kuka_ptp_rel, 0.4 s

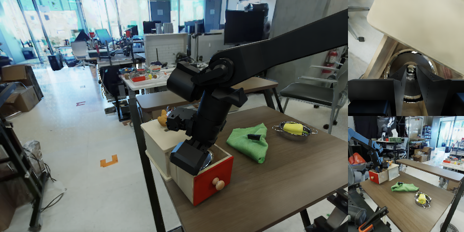R joints 31 154 130 -50 2 -8, 493 293 76, 26 13 -96, 62 -78 7, 13. Camera 199 450 365, 84 -30 -46, -36 -93 -4

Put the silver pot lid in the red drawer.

PTP_REL {A1 -0.13, A2 2.12, A3 1.09, A4 0.98, A5 -0.04, A6 -0.13}
GRIP(0.0)
